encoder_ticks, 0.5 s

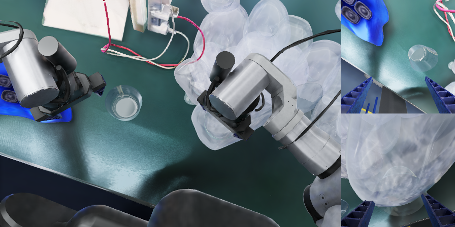R joints -70 -24 57 -82 -64 94 -1, 353 -18 92, 0 0 -100, -37 -93 0, 84. L joints -35 101 -40 -129 91 66 -3, 265 309 174, 6 -6 -100, 74 -66 9, 103. Camera 136 37 1108, 19 7 -98, 34 -94 0
1254,1776,2694,1111,1314,3119,2037,84,1649,3195,1594,578,3081,2795,2015,103

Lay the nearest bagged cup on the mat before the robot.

1228,1745,2711,1039,1271,3128,2091,43,1649,3195,1594,578,3081,2795,2015,103
